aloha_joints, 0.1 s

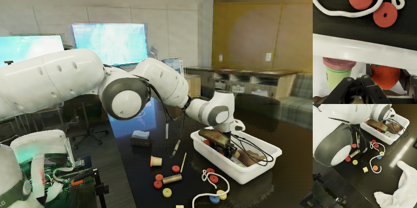R joints -2 76 10 -50 -12 129 -3, 785 49 44, 4 1 -100, -18 98 0, 46. Camera 261 -432 555, 36 88 -30, 92 -40 -7
[-0.035, 1.331, 0.178, -0.875, -0.210, 2.248, -0.060, 0.52]

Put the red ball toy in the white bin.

[-0.028, 1.354, 0.169, -0.841, -0.206, 2.247, -0.036, 0.06]
